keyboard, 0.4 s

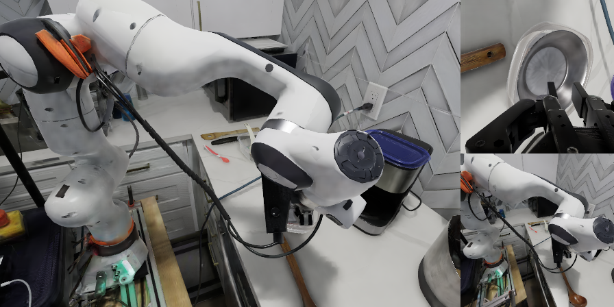R 158 454 432, -1 82 57, -2 -57 82, 23. Camera 582, -1 57 82, 100 2 0

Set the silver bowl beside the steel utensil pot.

> a1 f10 s25 i2 e1 j1 x1
